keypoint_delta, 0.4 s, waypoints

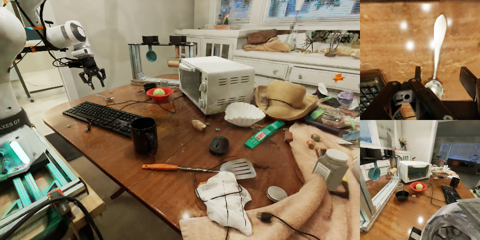R -479 306 990, 26 94 -22, 64 0 77, 54. Camera 366, -1 47 88, 100 2 0

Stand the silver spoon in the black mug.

R516547489515500518484500481
